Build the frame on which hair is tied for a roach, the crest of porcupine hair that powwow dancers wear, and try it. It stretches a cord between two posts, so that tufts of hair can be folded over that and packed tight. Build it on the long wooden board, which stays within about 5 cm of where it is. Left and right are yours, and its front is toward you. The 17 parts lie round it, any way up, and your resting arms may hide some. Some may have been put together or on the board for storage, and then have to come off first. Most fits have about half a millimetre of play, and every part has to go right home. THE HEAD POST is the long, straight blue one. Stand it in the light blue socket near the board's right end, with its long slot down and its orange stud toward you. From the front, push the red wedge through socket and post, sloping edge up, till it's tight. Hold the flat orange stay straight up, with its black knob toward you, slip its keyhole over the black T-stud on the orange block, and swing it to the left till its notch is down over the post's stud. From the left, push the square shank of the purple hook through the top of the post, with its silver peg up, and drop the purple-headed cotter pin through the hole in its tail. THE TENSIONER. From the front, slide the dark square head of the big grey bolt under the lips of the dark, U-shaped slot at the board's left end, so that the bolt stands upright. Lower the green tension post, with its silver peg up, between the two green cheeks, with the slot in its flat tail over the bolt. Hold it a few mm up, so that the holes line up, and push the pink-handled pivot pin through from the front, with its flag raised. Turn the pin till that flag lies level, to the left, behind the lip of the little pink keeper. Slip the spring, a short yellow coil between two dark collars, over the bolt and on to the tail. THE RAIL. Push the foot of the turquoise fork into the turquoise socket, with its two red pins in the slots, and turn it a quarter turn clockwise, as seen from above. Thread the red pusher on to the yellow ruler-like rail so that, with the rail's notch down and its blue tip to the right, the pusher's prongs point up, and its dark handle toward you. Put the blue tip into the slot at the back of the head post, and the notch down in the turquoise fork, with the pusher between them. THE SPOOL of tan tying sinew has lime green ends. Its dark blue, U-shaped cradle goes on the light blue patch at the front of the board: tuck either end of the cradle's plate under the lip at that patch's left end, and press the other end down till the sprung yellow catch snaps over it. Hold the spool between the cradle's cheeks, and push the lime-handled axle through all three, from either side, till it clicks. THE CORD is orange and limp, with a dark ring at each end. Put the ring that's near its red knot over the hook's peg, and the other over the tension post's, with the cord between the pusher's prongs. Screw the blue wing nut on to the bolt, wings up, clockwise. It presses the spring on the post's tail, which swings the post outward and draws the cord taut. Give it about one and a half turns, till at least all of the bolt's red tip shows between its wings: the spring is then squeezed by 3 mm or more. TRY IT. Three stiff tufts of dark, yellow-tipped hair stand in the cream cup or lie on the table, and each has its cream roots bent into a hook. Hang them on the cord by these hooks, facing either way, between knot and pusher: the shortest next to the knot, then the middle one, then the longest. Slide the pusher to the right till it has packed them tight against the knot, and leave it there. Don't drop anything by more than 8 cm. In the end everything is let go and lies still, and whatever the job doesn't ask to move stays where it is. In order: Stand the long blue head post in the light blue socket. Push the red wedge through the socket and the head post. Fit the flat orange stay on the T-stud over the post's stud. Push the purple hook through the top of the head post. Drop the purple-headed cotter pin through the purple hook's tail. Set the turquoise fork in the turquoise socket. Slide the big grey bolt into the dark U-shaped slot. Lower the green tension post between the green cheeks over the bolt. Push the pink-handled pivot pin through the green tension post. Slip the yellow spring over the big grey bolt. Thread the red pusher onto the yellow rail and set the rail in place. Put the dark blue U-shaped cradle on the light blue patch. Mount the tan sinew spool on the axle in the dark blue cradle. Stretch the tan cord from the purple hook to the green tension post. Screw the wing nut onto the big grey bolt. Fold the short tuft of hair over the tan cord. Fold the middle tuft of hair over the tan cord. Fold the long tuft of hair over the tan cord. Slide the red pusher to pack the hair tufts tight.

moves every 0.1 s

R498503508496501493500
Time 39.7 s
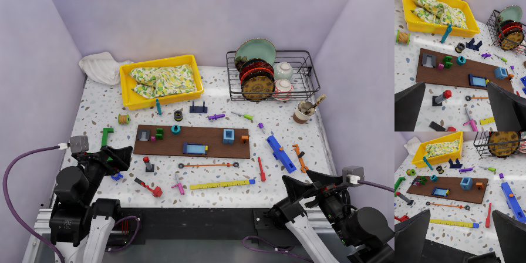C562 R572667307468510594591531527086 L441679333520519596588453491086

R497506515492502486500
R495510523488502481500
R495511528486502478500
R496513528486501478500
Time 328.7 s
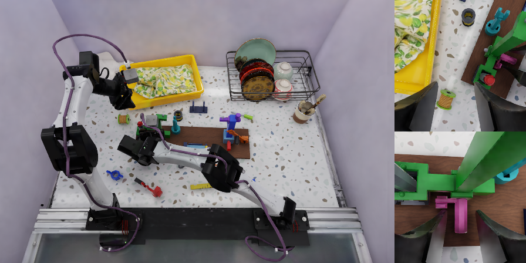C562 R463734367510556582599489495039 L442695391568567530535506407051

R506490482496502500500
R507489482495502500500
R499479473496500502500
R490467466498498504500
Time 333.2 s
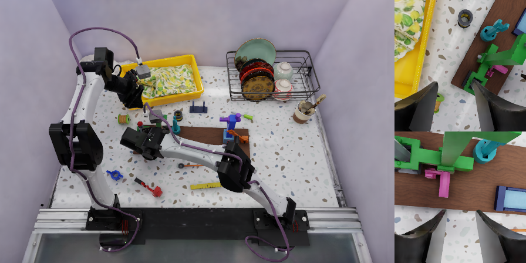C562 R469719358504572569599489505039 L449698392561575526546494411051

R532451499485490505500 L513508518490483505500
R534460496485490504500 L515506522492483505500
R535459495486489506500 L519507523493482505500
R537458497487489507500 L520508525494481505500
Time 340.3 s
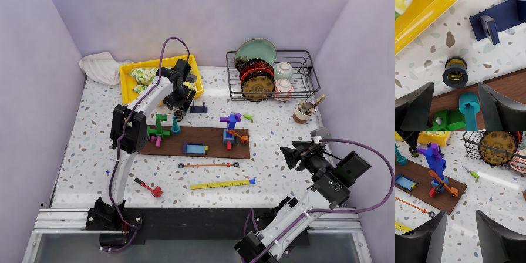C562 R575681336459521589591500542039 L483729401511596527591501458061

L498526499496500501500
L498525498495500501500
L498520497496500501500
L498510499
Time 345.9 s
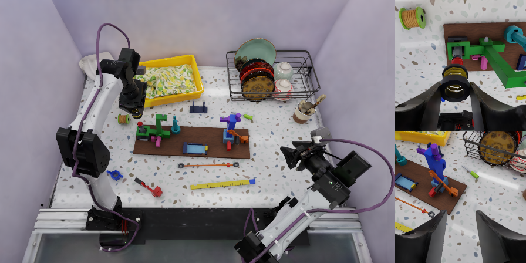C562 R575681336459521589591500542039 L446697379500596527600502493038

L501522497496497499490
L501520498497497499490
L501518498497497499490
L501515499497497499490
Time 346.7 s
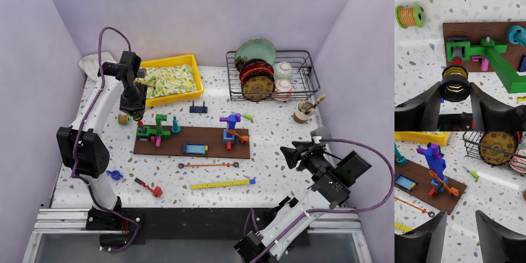C562 R575681336459521589591500542039 L446700378500597526600502494038

L501510499498498499490
L500507500
L500504501
L500502501
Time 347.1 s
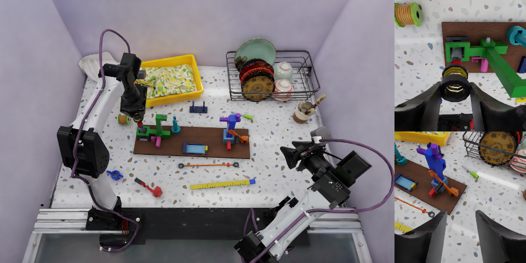C562 R575681336459521589591500542039 L446702378500597525600501496038

hold
L500502499
L500502499
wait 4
L501505499
L501508498498500500490
L501509498
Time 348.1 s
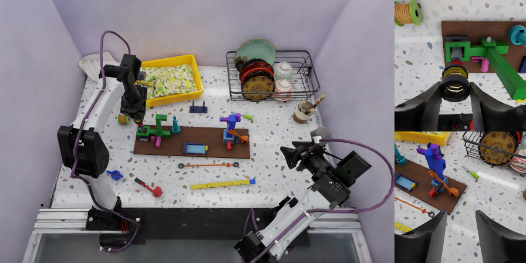C562 R575681336459521589591500542039 L446703377500597524600501496038

L501507500
L501507501
L501506501
L501505501
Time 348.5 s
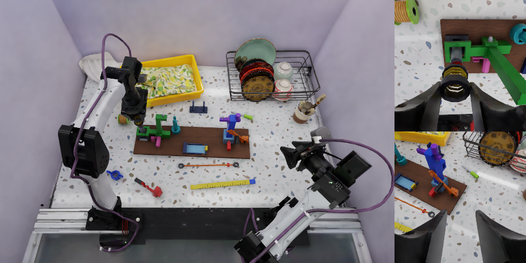C562 R575681336459521589591500542039 L446706377500597522600501496038

L501504501
L501503501500500499490
hold
L501498501
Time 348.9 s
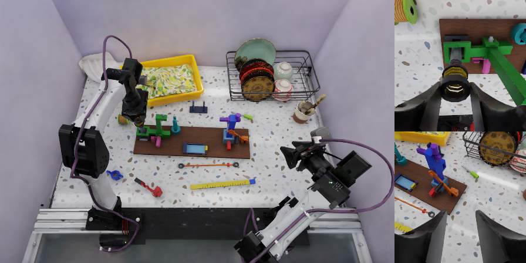C562 R575681336459521589591500542039 L446707376500598522600500496038

L500498502
L500498502
L500498502
L500499502
L500498502
L500498501
L500498502
L500499502
L500499501
L500499501
L501499501
L501500502
L501502502
L501504502
L501505501
L501507500
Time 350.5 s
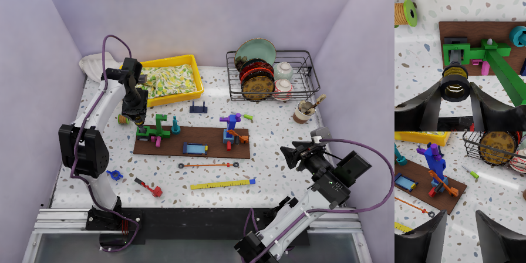C562 R575681336459521589591500542039 L446707377501597523600500496038

L501509498
L501511497
L501513495
L501512494
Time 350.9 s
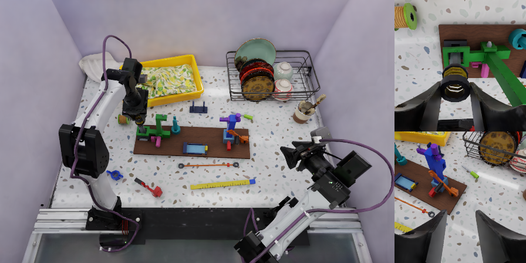C562 R575681336459521589591500542039 L446708378501597524600500496038

L501510494
L501508495
L501508495
L501508495
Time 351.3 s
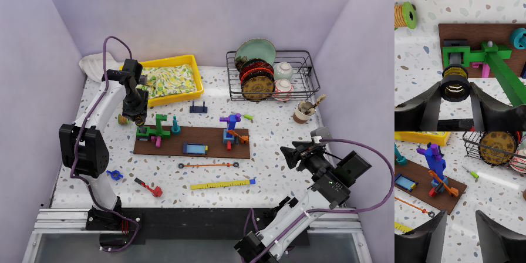C562 R575681336459521589591500542039 L446709378501597523600500496038

L501506496
L501505496
L500504497
L500505497
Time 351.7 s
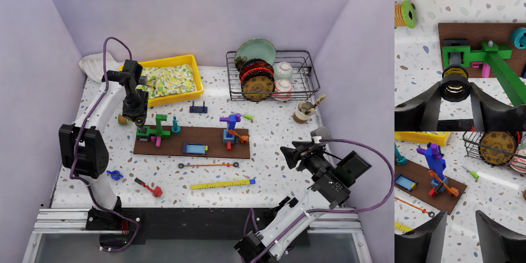C562 R575681336459521589591500542039 L446709377501597524600500496038

L499504498
L499504498
L499504498
L500504498
L500504498
L500504498
L499504498
L499504498
L500507502501500501490
L501509506505500500490
L501515505504500500490
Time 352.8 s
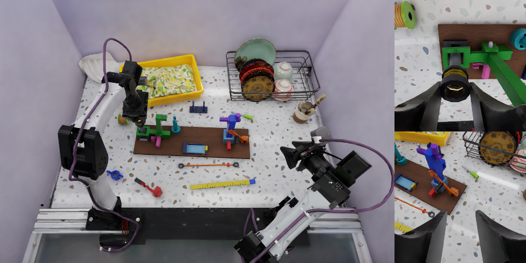C562 R575681336459521589591500542039 L446710377502597525600499496038

L501520505
L501526505
L501530504
L501528504
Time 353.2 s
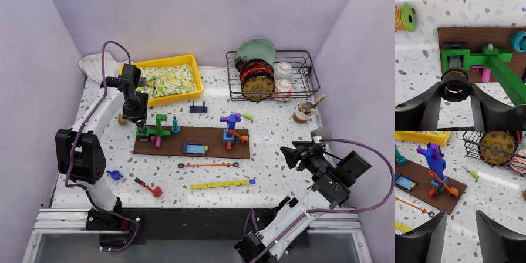C562 R575681336459521589591500542039 L446711377503595530600498496038

L500532503496500502490
L500535502495500502490
L500536502494500502490
L500538501494500502490
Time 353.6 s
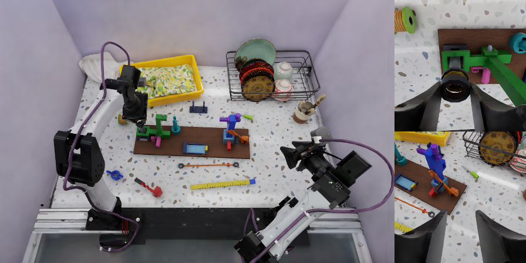C562 R575681336459521589591500542039 L446711377503595532600498496038

L500540501493500502490
L500542499492500502490
L500544498491500502490
L500542497490500503490
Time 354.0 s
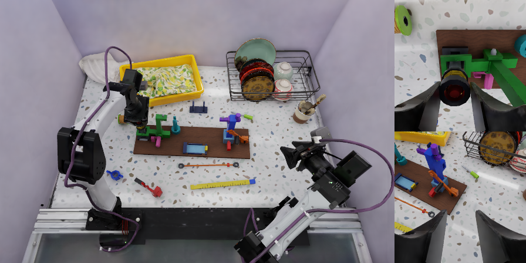C562 R575681336459521589591500542039 L446716377502595530600499496039

L500523498494500502485
L499519496494501502486
L500519496494501502486
L499518496494501502486
L499519496494500502490
L499519496494500502490
L499519496494500502490
L499519496494501502490
L500518496494501502490
L500518496494501502490
L499518496494500502490
L499519496494501502490
L500514499497501501490
L500510501501501501490
L500506501504501501490
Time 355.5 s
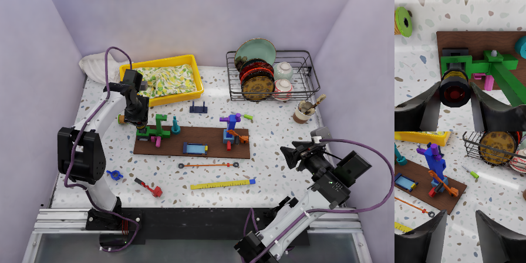C562 R575681336459521589591500542039 L446717378502595531600499496038

L500502502506501501490
L500495501507501501490
L500487501509501500490
L500486501508501500490
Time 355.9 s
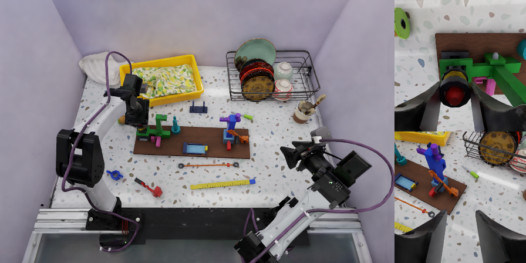C562 R575681336459521589591500542039 L446720377503594535600498496038

L500487501506501500490
L501490503505501501490
L501493504504501501490
L501494503504501501490
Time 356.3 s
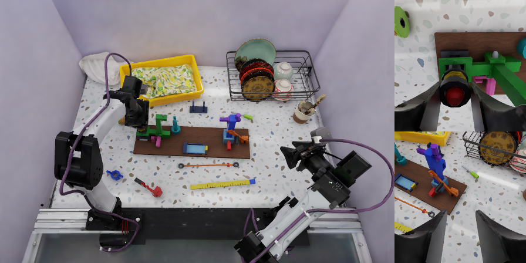C562 R575681336459521589591500542039 L446720376503593536600498496038

L500494504504501501490
L500495503503501501490
L499495502503501501490
L499494502503501501490
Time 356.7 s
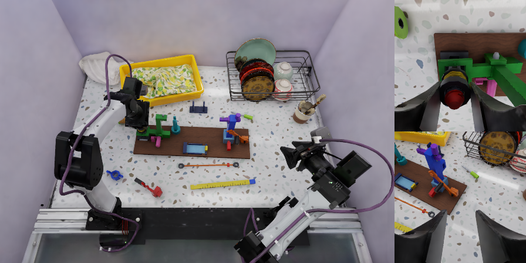C562 R575681336459521589591500542039 L446722376503593537600498496038

L499493502503501501490
L500491503503501501490
L500490503
L500490503
L500490502
L499490503
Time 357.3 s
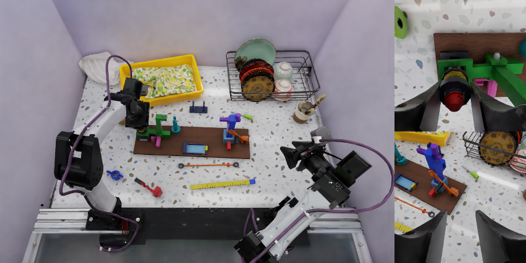C562 R575681336459521589591500542039 L446722376503593537600498496038

L499491502
L499493502
L499496502
L499498502
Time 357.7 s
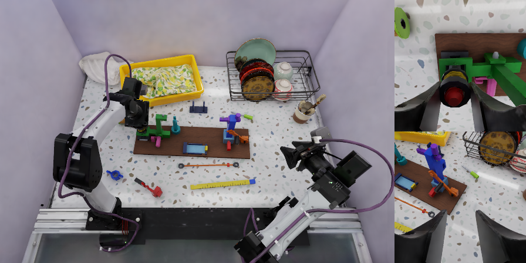C562 R575681336459521589591500542039 L446720376503592539600498495038

L500498502
L500498503
L500498503
L500499502
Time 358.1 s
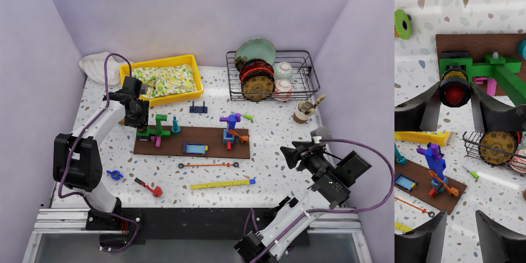C562 R575681336459521589591500542039 L446719377503592539600499495038

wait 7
L500504501
L499506503500499501490
L499508502
L500511502
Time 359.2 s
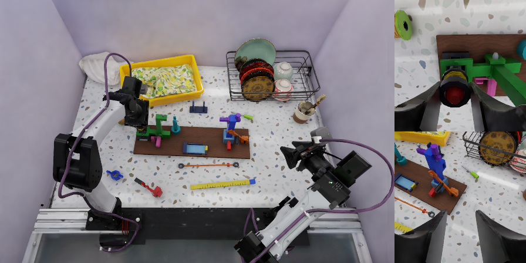C562 R575681336459521589591500542039 L446719377503592540600499495038

L500513501
L500515500
L500515500
L499515500
L499514500
L499514500
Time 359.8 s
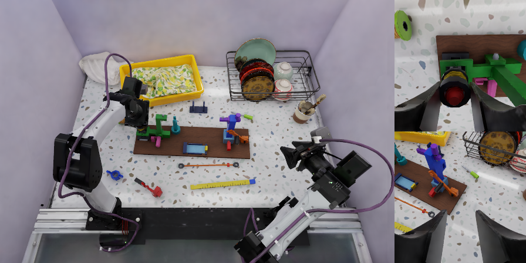C562 R575681336459521589591500542039 L446720377503592540600499495038

L499513500
L500513500
L500511500
L500508500
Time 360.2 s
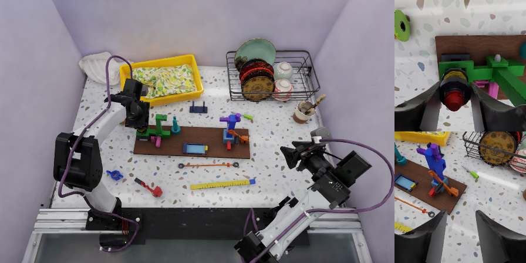C562 R575681336459521589591500542039 L446722377502592540600500495038

L499505500
hold
hold
hold
hold
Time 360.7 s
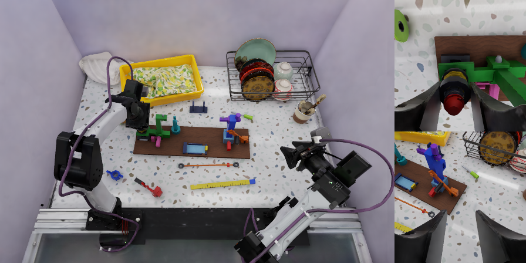C562 R575681336459521589591500542039 L446723377502592539600500495038

L500499500499500500525
L500499500499500500525
L500499500499500500522
L501499498
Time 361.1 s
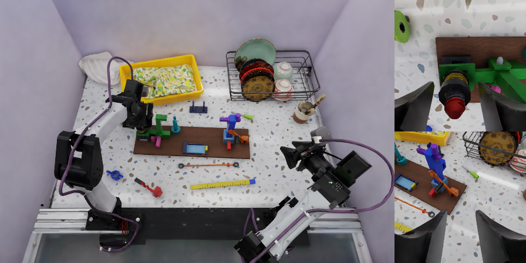C562 R575681336459521589591500542039 L446724377501592540600500495061

L501498498
L501498498
L501498498
L500491491498500500500
L499483483496500500500
L499469484499500500500
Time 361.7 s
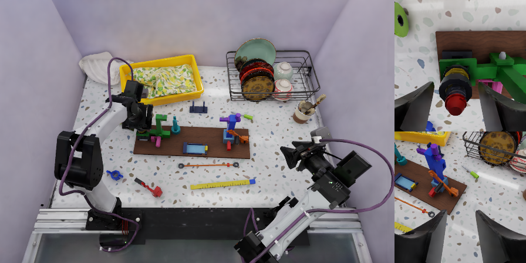C562 R575681336459521589591500542039 L445724375501593537600501495061

L500453488503500499500
L502456494506500498500
L502466497506500498500
L501482496503500499500
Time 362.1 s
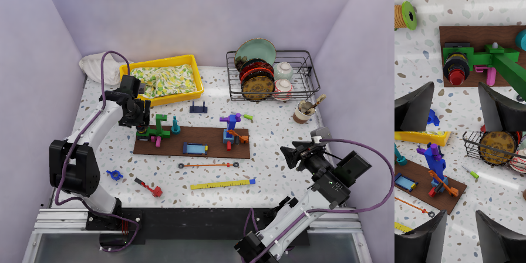C562 R575681336459521589591500542039 L445714373501592539600500495061

L501492496
L501492498
L502492499
L502492500
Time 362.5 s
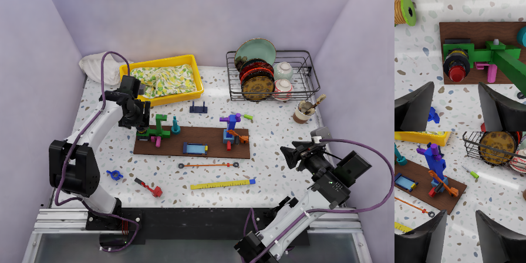C562 R575681336459521589591500542039 L445714372501593537600501495061

L502492501
L501492502
L500494502
L500498501
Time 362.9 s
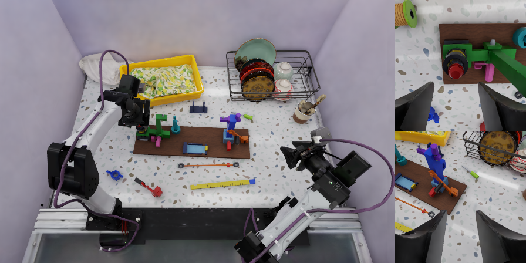C562 R575681336459521589591500542039 L445712373502592540600500495061

hold
L500502500
L500502500
L500502500
L500502500
L500502500
L500502500
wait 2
L499494491500508499500
L498486483500516498500
L501480477502522496500
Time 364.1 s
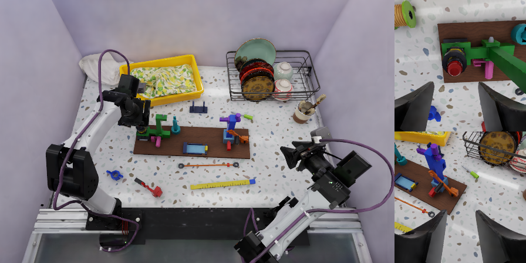C562 R575681336459521589591500542039 L446710371505591540599499490061

L505478472505526495500
L513486470506526494500
L521497468506526494500
L532507469506526494500
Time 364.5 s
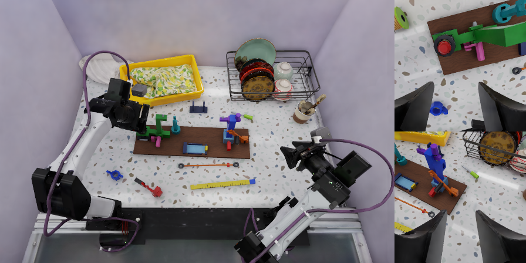C562 R575681336459521589591500542039 L448703364518587545595496470061

L540511473508526493500
L547511477510525492493
L548511481511523491493
L539509488509518492495
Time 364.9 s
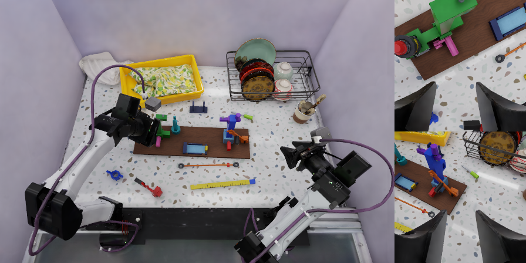C562 R575681336459521589591500542039 L460705355534582546586493449055

L540509489509517492500
L541510489509516493500
L540511487509516493500
L543510484508517492493
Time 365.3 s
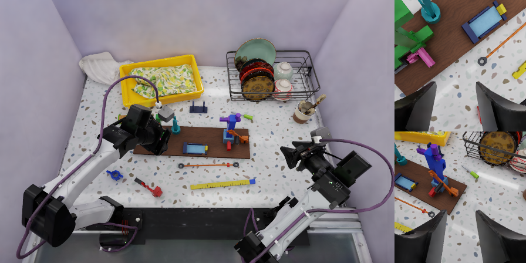C562 R575681336459521589591500542039 L471708350545577545576493435054

L542509486509516491493
L541508486508515491494
L544509483508516491500
L545508482508516491500
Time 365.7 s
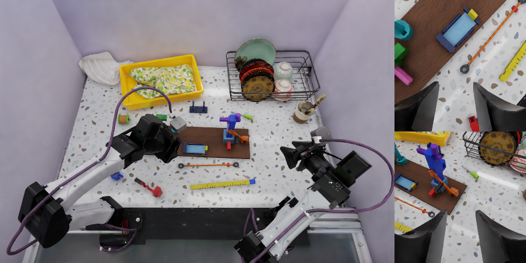C562 R575681336459521589591500542039 L482711344556571542565494424048

L543508483508515490500
L543509482507515490495
L543510483507516490495
L542510483507515490500
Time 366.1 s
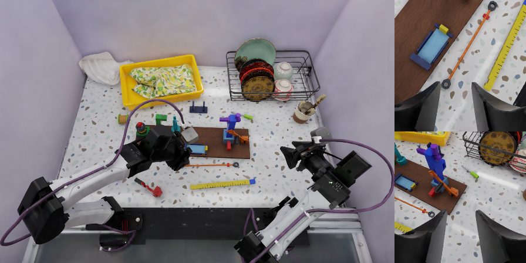C562 R575681336459521589591500542039 L492712339566565538553495416043

L542515480506517491500
L541517479507518491500
L538516481506517491500
L536519479507518491500
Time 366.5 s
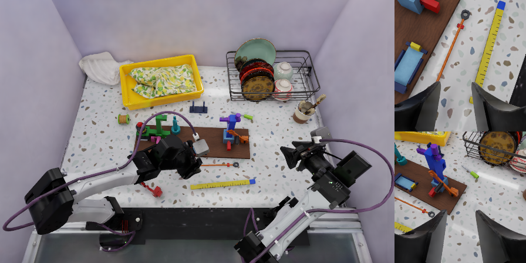C562 R575681336459521589591500542039 L505717332576558528538495408043

L535521478508519491500
L530519480507517492500
L525522481507516494500
L520521484506514494500
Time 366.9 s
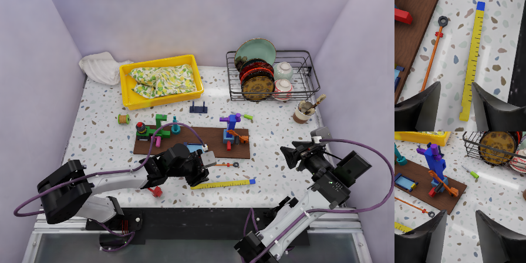C562 R575681336459521589591500542039 L513723326582554520525497403043

L515519486506513495500
L510521487504512496500
L506518489504510497500
L505517490504509497500
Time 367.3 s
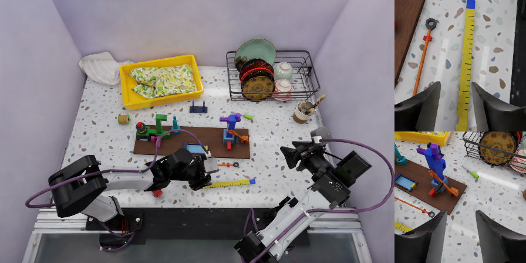C562 R575681336459521589591500542039 L516728324584552515518499402043

L502517489503508498500
L500516490502507499500
L498515491501506500500
L497515491501506501500
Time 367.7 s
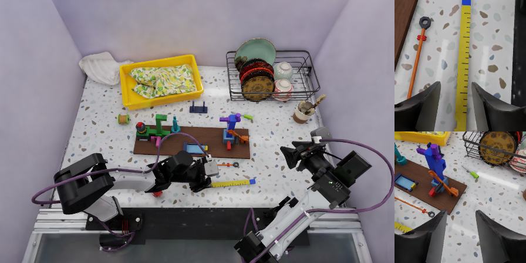C562 R575681336459521589591500542039 L516731323585551513515499401043

L496516491500506501500
L496517490500506501500
L496515491500505501500
L496512492501505501500
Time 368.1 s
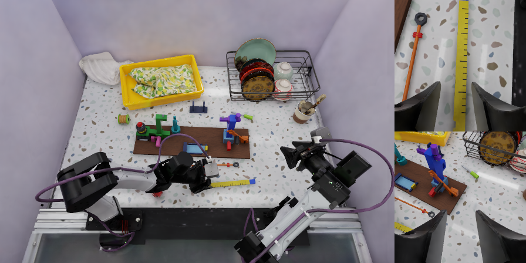C562 R575681336459521589591500542039 L516733322585552511514499401043

L497509493501504500500
L497508493501504500500
L497508493501504500500
L496509493501504500500
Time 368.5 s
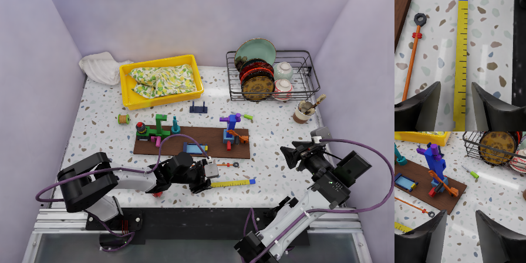C562 R575681336459521589591500542039 L516734322585552511513499401043

L496508494500504501500
L498505496500503500500
hold
hold
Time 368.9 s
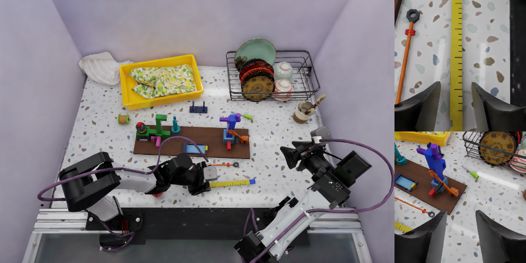C562 R575681336459521589591500542039 L515735320585552508510500400043

hold
hold
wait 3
L509501502501499500500
L517502503501499499500
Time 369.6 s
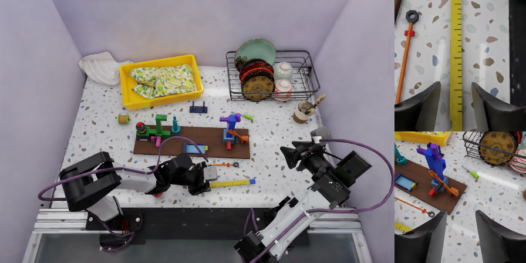C562 R575681336459521589591500542039 L515736320585552508509499400043

L520501505
L525495508502498497500
L528487513504497494500
L526489512503496495500
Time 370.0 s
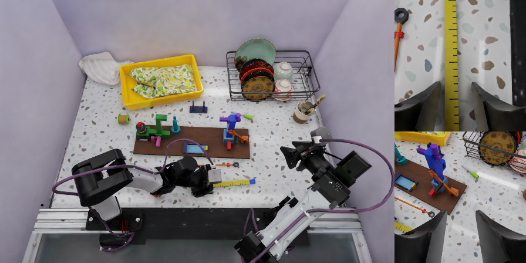C562 R575681336459521589591500542039 L519740319584553506507500400043

L522490510502496495500
L519491509501496497500
L517493508501497497500
L517495508501497498500
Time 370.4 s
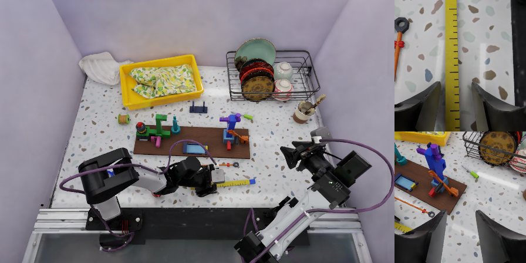C562 R575681336459521589591500542039 L522740320585552506507500400043

L516498507500497499500
L513498507500497500500
L510498506500497500500
L507498506500497501500
